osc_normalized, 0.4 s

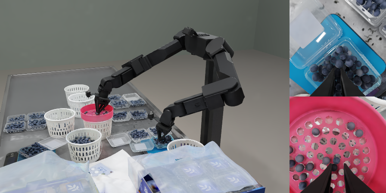R 661 -12 147, 34 1 -94, 8 -100 2, 21. L 402 313 83, 21 -23 -95, -74 -67 0, 10. Camera 997 1681 858, -33 -88 -34, -94 35 0

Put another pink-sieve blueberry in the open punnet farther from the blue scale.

[0.001, -0.002, 0.000, 0.000, 0.000, 0.000, 0.55, 0.001, 0.003, -0.011, 0.001, 0.004, 0.001, 0.55]
